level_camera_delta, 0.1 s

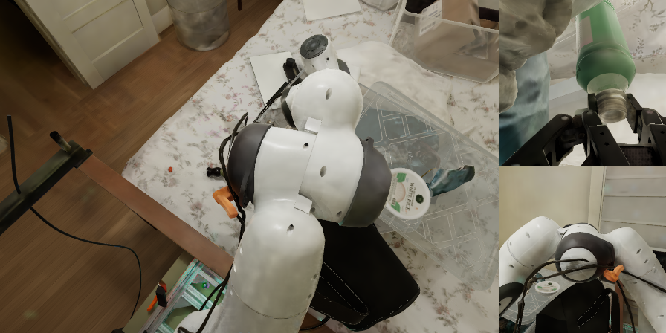R 308 780 609, 45 87 20, -39 -1 92, 32. Camera 965, 0 91 42, 100 0 0

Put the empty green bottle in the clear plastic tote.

R499501499500500500499
